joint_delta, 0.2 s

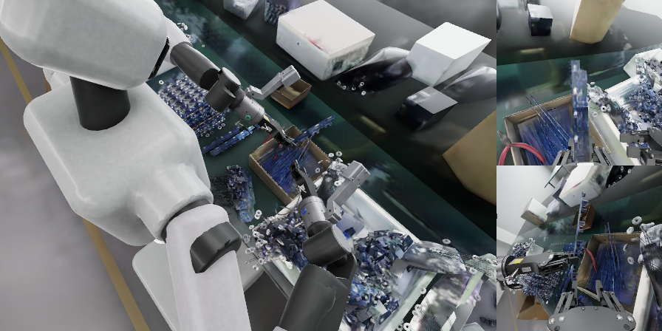R joints -51 54 27 -131 92 34 11, 326 -167 197, 56 73 -40, 32 -63 -71, 31. L joints -77 34 96 -122 -121 8 49, 377 -86 189, 45 -57 -69, -50 -80 34, 26. Camera -14 -338 807, 34 38 -86, 75 -66 0

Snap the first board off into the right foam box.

R527497456508501482497499 L504489499514517496478474
